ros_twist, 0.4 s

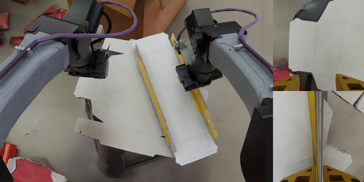R 394 -121 43, 1 0 -100, 41 -91 0, 3. L 383 152 106, 22 -1 -98, 0 -100 1, 35. Camera 118 7 700, 34 4 -94, 10 -99 0

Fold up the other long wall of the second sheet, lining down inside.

right_twist: {linear: {x: 0.028, y: 0.032, z: 0.000}, angular: {x: 0.00, y: 0.01, z: 0.65}}
right_gripper: {position: 0.000}
left_twist: {linear: {x: 0.000, y: 0.000, z: 0.000}, angular: {x: 0.00, y: 0.00, z: 0.00}}
left_gripper: {position: 0.036}
